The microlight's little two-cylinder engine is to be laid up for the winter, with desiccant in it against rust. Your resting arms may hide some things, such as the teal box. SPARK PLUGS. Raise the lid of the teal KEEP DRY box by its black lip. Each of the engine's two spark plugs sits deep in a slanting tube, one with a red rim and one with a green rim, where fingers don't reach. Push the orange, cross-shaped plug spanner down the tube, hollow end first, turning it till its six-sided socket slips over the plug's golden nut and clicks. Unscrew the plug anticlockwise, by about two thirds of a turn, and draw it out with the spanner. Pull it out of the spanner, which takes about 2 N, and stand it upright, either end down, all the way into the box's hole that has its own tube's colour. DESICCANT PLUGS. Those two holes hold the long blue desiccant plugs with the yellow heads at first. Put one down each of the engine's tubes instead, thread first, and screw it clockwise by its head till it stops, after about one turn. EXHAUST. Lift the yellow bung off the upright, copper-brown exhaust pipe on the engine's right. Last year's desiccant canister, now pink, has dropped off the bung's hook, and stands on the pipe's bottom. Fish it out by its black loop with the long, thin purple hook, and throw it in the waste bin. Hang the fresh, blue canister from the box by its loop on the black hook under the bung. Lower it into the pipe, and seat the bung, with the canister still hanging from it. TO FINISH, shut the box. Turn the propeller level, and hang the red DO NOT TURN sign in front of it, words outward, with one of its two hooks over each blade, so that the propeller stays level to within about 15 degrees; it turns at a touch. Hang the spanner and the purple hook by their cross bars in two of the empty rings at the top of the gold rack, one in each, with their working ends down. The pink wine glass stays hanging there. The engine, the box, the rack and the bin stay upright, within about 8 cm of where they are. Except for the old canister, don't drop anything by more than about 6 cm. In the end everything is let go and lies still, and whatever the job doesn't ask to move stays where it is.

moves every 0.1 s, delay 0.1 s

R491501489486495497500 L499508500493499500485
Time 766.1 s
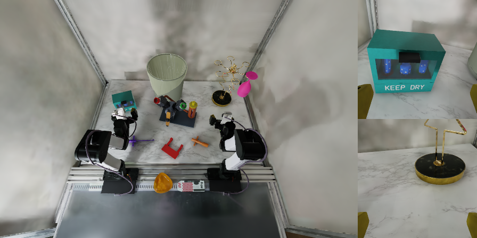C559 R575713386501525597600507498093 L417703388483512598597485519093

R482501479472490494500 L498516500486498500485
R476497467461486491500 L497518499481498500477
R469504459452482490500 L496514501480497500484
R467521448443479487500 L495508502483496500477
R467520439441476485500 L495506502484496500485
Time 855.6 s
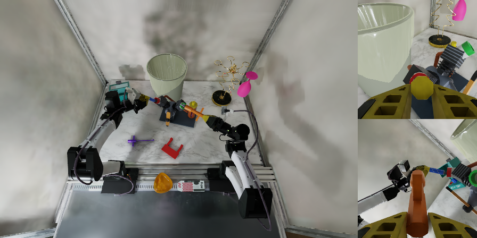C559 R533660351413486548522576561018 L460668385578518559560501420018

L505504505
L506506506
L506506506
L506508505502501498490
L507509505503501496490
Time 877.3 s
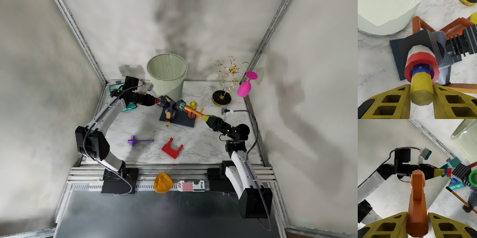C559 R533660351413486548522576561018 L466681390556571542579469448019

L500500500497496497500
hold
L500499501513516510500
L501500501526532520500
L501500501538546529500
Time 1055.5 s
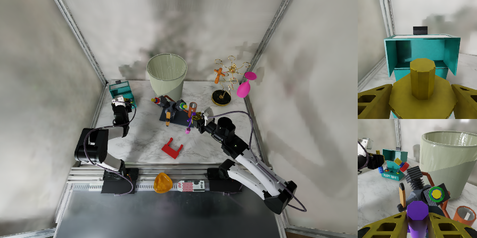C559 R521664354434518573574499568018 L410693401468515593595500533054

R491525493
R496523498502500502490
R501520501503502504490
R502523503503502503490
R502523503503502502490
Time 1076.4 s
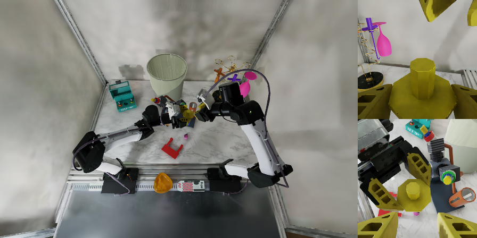C559 R524645349435566539550498587037 L518660353598497521521500402054

R500503495 L501502500
R501502498
hold
hold
R501499502
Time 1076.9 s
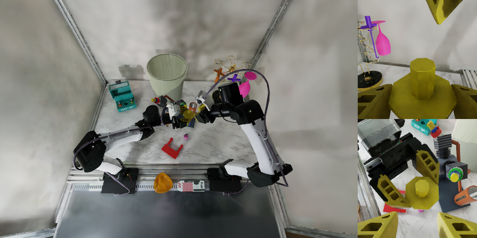C559 R523647347435568535547500588037 L518660353598497521521499402054

R501499502
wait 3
R494505505500501500500
R489511509500502500500
R485516513
R483518516501503500500
R485514517502504501500
R487510516503504501500
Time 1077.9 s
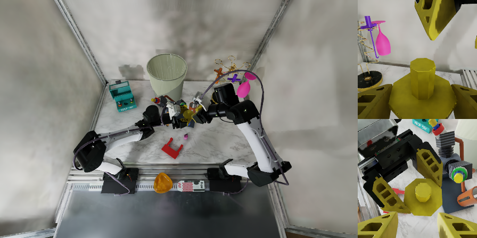C559 R521651349435569533547502588037 L518660353598497521521499402054

R489508514503504501500
R489507513503503501500
R490509512502503500500
R490509512502503500500
R490510511502503500500
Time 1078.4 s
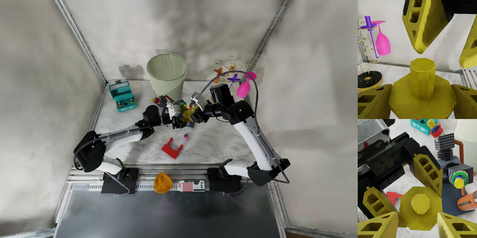C559 R518653351435568534548501588037 L518660353598497521521499402054

R491509510502503500500
R493506509502503500500
R495504509502503500500
R496504508502503500500
R496504507502503500500
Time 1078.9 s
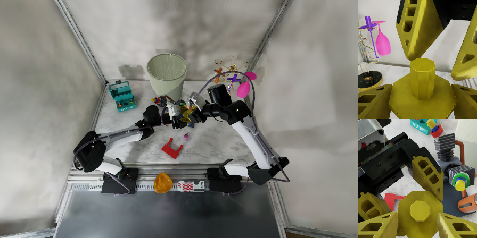C559 R516654352435568535548501588037 L518660353598497521521499402054

R496504507502503500500
R497503505
R498501504
R499500502
hold
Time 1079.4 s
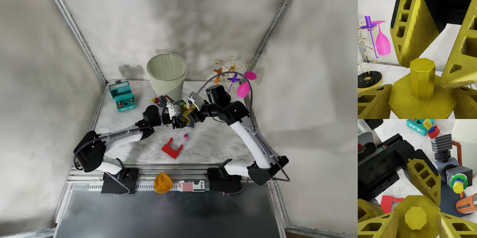C559 R515655354436567537550499586037 L518660353598497521521499402054

hold
R500500499500499500463
R501500499499499500463
R501500499500500500483
R502500500500500500483
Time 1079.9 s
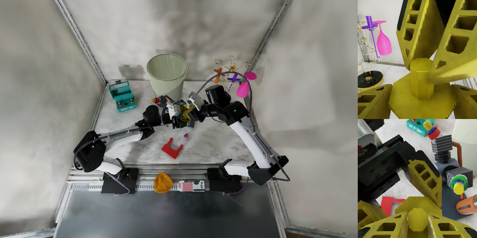C559 R515655354436567537550500587017 L518660354598497521521499402054

R502500500500500500483
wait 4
L500501499500501500521
L500501499500500500521
L500501500500500500518
hold
hold
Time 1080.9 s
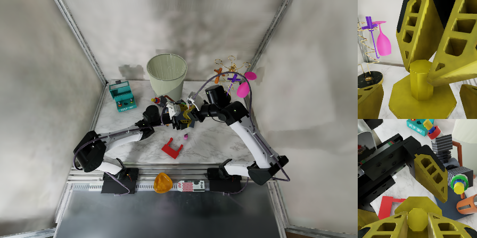C559 R515656354436567537550500587017 L518660354598496521521499402073

hold
L491502496500501501500
L481504493499502501500
L472507490498502502500
L465508489497502503500
L463514495495498505500
L464525501491494509500
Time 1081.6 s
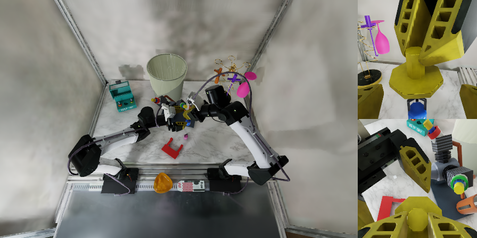C559 R515656354436567537550500587017 L510660351598496519519500402073

R510501501 L470540503486491514500
R521503503 L476549503482489517500
R529505504501500500490 L484556501481488520482
R529507501 L489560501481487522482
R527507503501498500490 L492562500482487524490
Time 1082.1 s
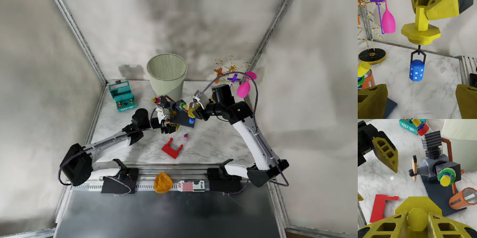C559 R524656357437566541554498584017 L503671351595514528529489405056

R526507507501500501490 L494562497483488526500
R525508514501502501490 L493559499485488527500
R523508519501503501490 L493556501487488528500
R519508524501503501490 L494551503489489528500
R515510530501503501490 L494547503491490528500
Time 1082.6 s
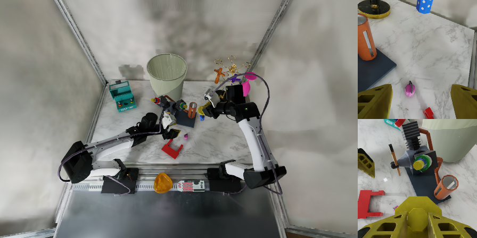C559 R536658363441565547560497580017 L504689348585542531542482411056

R510514535500503501490 L493546502493491529500
R508515539501503501490 L492546501494492529500
R503509529 L489534501496494523500
R502507528502501502490 L488531501497495522500
R501505527 L489527502498495520500
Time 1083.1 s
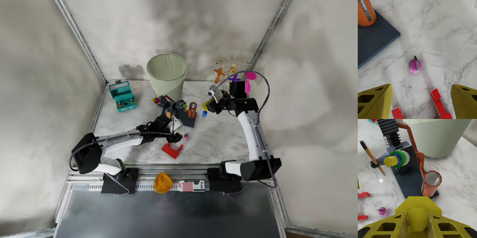C559 R542663373444566550565497576017 L505703348568566531551488415056

R502507528501501502490 L492526500499497520500
R500505523 L491521500499497516500
R499502519 L492516500499498513500
R499501516502500502490 L496512501500499511500
R500502516501501501490 L499511500500500510500
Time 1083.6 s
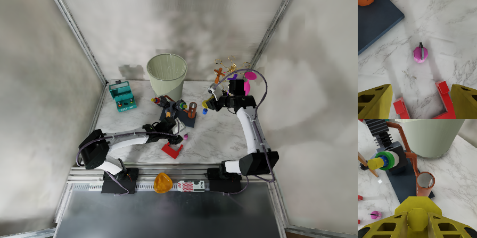C559 R543666379445567550566498575017 L506710348557576532554494416056

R500504516 L500510499499500509500
R500505516 L498510499499500509500
R501504516500501501490 L499509499499500508500
R501504516 L499510499499501508500
R500502514 L496509499499500508500
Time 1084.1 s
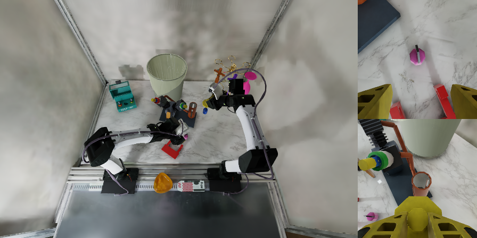C559 R544668381446567550567499574017 L509713347554579530553496415056

R499500512 L494507500500500507500
R498498510 L492505500500500507500
R498498510 L493504500500500506500
R498498510 L493504500500500506500
R498498509 L493504500500500506500
R498497508 L493505500500500505500
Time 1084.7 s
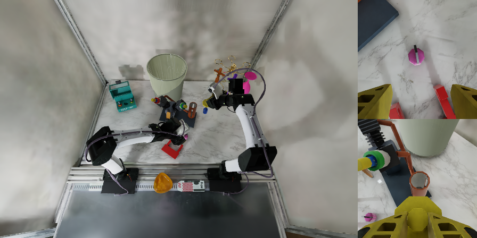C559 R544670383446568550567499574017 L509713347552580530553497415056

R498496505 L494505499500500504500
R498494503 L496503499
R499495502 L498502499
R499498500
hold
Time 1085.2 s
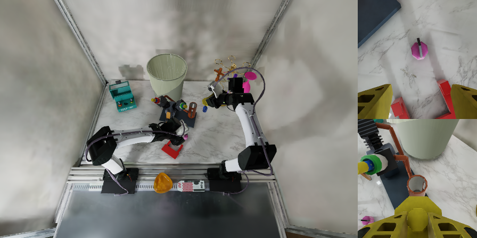C559 R544668385445566551567498574017 L507715347549582530553499415056

hold
R500502499
R500502499
R500502499
R500502499
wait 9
R494501505 L505506504
R488499510 L510512507
R484498516499501500490 L515518511
R481492519 L518516513501499497500
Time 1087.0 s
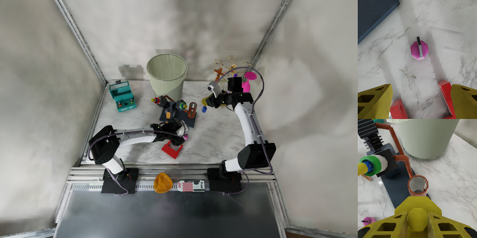C559 R542670386444567548567502574017 L508720348546584528553499415056

R482488521503502499490 L520512515502499496500
R483486522504502499490 L520509515503499495500
R484488522505502498490 L519508514503499495500
R483489523505502498490 L517507513502499496500
R489491517504502498490 L513501511502499496500
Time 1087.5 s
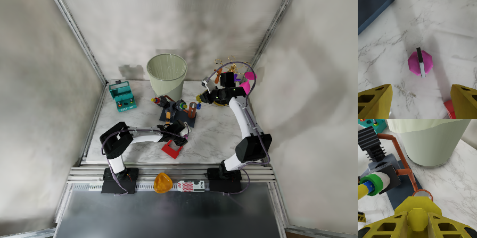C559 R534669392443567547566503575017 L513728351546584529553500415056

R490492517504502498490 L512500510502499496500
R491493516505503498490 L511500509502499496500
R491493515505502498490 L510501508501499497500
R492495514505502498490 L509503508
R494494514505502498490 L509502508
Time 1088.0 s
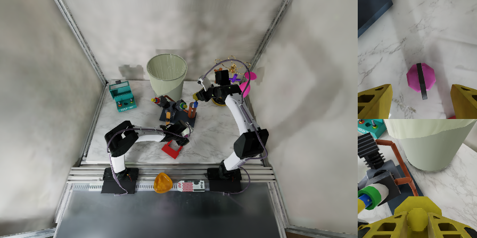C559 R531670395443567547566504575017 L515730352547583529553500415056

R495494513505502498490 L509502508
R494494512505502498490 L509503507
R494495512505501498490 L508503507
R493495512505501498490 L509504507
R495495511505501498490 L508501507
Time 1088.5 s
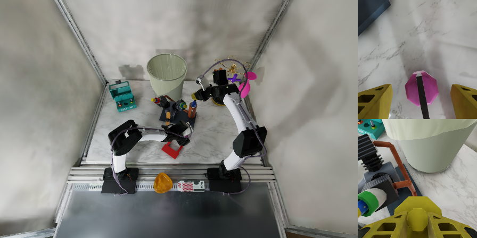C559 R529671397443568547566504575017 L517733353547583529553500415056

R497493510505502498490 L507499506
R498491509505502498490 L505496505
R498491508505502498490 L505496505
R498491508505501498490 L504496505
R498491508505501498490 L504496504
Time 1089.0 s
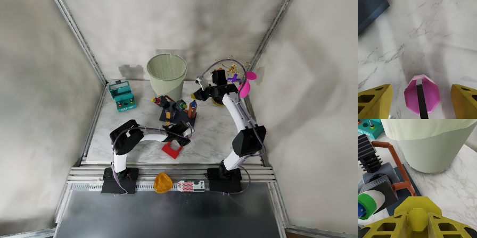C559 R528672398444568547567503574017 L518734354548583530553500415056

R498492507504501499490 L503497504
R500496505503501499490 L502499503
R500499502 L500500502
hold
hold
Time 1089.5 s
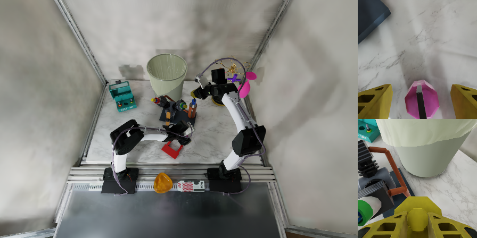C559 R528669400445566551567499574017 L519733355549582530553500415056

hold
hold
L500500500500500501460
L500500500500500501460
L500500500500500501465
